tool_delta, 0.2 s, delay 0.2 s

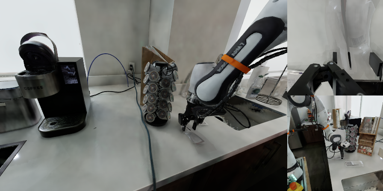R 261 397 464, 2 100 -1, -99 2 -17, 57. Camera 412, 2 41 91, 100 -4 0

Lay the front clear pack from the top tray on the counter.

R503503502498499501490
